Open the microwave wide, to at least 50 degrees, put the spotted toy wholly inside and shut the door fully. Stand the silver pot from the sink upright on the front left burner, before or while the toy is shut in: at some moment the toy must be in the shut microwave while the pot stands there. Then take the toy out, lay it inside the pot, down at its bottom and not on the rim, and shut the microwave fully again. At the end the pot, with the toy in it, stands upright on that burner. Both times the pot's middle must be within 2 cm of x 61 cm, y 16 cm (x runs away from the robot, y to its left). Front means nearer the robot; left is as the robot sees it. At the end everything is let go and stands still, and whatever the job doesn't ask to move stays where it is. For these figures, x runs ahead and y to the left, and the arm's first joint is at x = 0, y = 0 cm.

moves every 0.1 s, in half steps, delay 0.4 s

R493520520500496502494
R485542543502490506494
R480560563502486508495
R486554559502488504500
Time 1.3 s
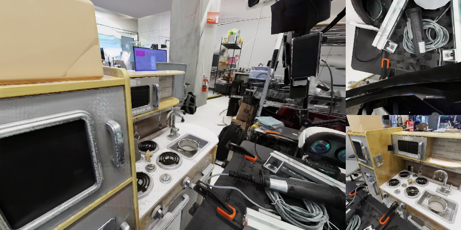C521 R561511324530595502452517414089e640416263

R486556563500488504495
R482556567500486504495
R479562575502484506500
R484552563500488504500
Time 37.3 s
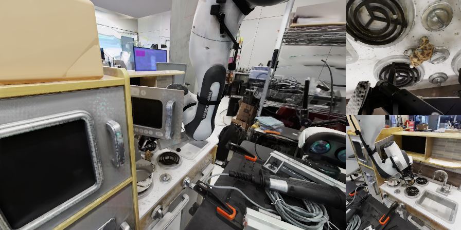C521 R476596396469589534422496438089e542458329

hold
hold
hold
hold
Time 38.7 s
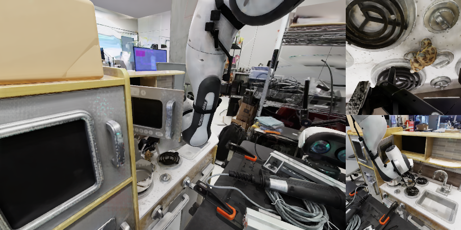C521 R474603398468588535422496438089e540465330

R490508512500502498460
R492504508498502498460
R496502508498502498460
R498502508498502498460
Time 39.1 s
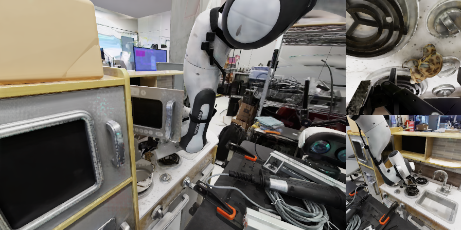C521 R472610401467588534422495437081e540473333

R500500508498502498460
R502500504500502498464
R502500500500500498468
R502500496500500498468
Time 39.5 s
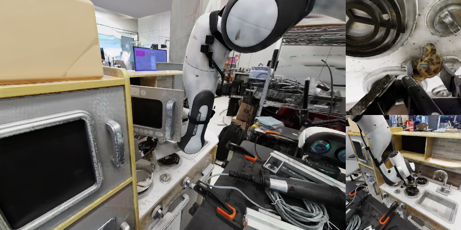C521 R471611401466588534422495437041e540474334

R502500496500500498469
R502498496
R504498496
R504498496
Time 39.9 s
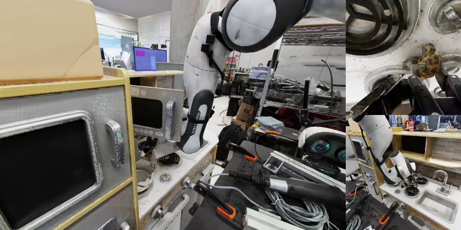C521 R470611403467588534422495438031e541475335

R504498496
R504468498
R504438498
R504410498
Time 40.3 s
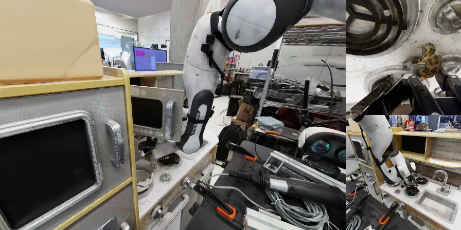C521 R470611402467588534422495438031e541474335

R506392496
R510414494
R516444491
R518474489
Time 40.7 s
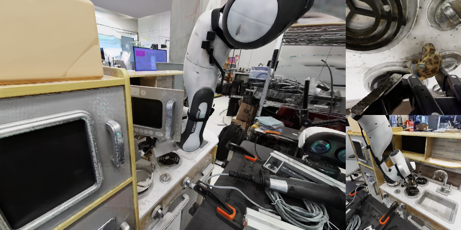C521 R470608403467588535422496437031e541472335

R516494489
R512500492
R510498494
R506494498
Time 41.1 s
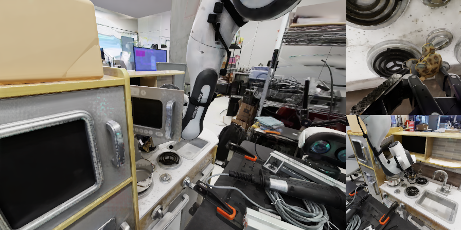C521 R469597403467588535422496438031e544462335

R502492500
R500492500
R498496500
hold
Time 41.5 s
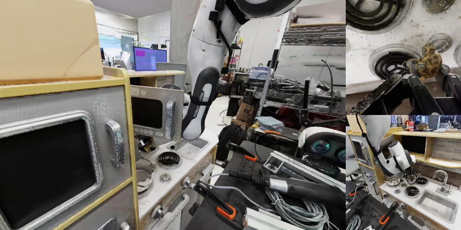C521 R471597402468588534422496438031e544461335

hold
hold
hold
hold
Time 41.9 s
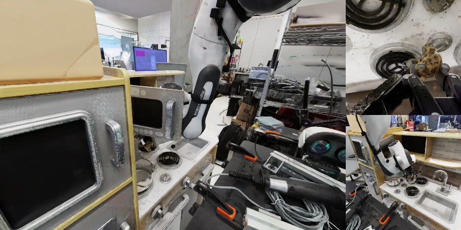C521 R471596402468588534422496438031e545460335

R516462487500486502490
R533422475500472504490
R547384466500462506490
R557358462502458506490
R557342462504460506490
R551338460504464508490
R537338465506470512490
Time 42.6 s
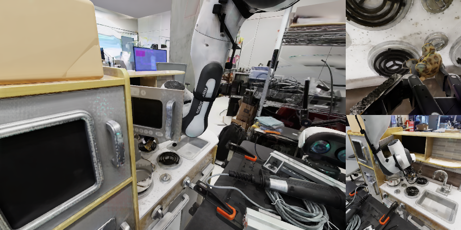C521 R472592401465588532427495432031e547456336

R525340473508476514490
R506348490513486518490
R486352500517494521490e526432435
R457376517521500525490
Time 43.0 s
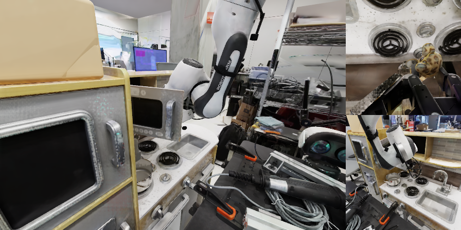C521 R477570398455585526441494419031e560440338

R433400532523504525490
R419452537521504521490
R415496543519502517490
R414530553519500515490
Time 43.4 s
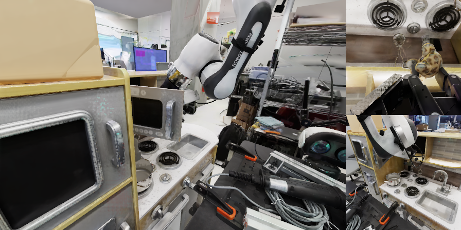C521 R477547398445578529448494415031e570428334

R414550559516500513490
R418554557514498512490e425596533
R424548551512496512490e441590534
R431536542510496512490
